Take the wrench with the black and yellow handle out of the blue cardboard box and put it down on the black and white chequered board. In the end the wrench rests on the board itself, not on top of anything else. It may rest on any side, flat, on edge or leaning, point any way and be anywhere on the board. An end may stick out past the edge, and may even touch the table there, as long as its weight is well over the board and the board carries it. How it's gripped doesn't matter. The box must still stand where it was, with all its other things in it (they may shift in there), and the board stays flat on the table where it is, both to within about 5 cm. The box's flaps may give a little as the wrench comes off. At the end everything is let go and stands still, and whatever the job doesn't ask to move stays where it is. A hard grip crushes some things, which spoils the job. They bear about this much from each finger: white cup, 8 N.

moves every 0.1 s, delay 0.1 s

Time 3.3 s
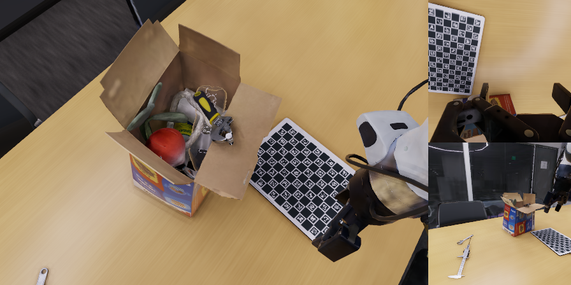C558 R540644301478597506444493417087e643556219

R446481565505520492485
R447480565504521492493
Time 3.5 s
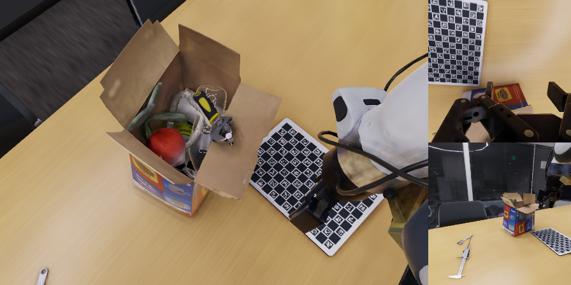C558 R533641309481598511436496423077e634554225

R448480563504521492486
R448479563504521492493
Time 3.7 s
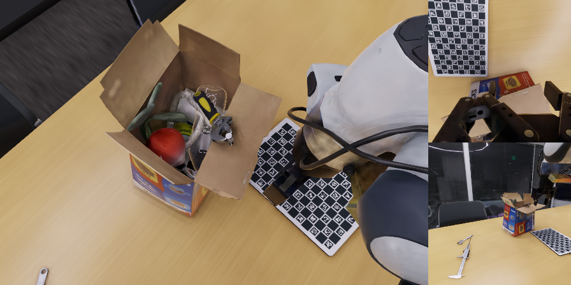C558 R525638317485598515429500430069e625553230

R448481563504521492487
R447483564503521492493
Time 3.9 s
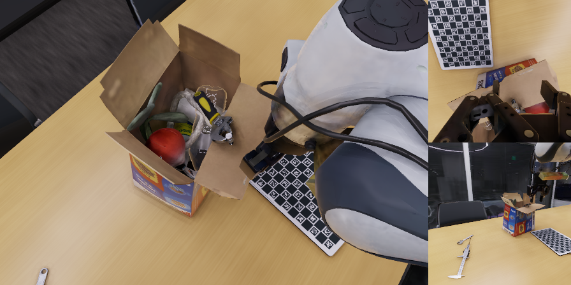C558 R518635325489598519422503437062e617554237

R448489563503520493489
R448494562503518493495
